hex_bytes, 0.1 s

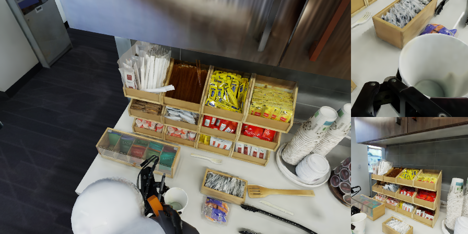R 15 850 293, 81 55 20, 25 -2 -97, 82. Camera 947, 1 77 64, 100 -1 0

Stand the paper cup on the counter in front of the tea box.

7DF7FF8158088007F5111
